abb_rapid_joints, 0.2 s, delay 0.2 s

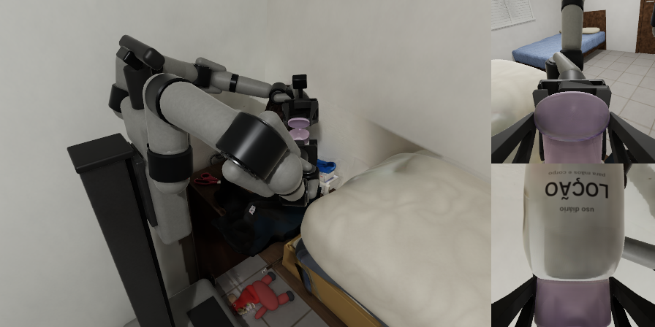R joints -84 81 -115 -115 -122 49 3, 368 -156 332, 73 69 1, -68 72 -14, 59. L joints -68 15 -65 -69 68 -19 -93, 375 -141 380, -73 -68 -7, -67 73 -14, 61. Camera -196 -680 763, 48 67 -56, 82 -58 0
T_ROB_R: MoveAbsJ [-84.2,81.4,-115.3,-115.1,-122.0,48.8,2.9], vmax, fine, tool0;
T_ROB_R: g_MoveTo 59.0;
T_ROB_L: MoveAbsJ [-67.6,14.8,-65.4,-69.1,67.6,-18.7,-93.1], vmax, fine, tool0;
T_ROB_L: g_MoveTo 61.2;

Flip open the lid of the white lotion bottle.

T_ROB_R: MoveAbsJ [-84.0,81.4,-114.7,-115.0,-121.5,49.1,3.6], vmax, fine, tool0;
T_ROB_R: g_MoveTo 19.3;
T_ROB_L: MoveAbsJ [-67.5,15.0,-65.2,-68.5,67.4,-19.1,-93.4], vmax, fine, tool0;
T_ROB_L: g_MoveTo 76.4;
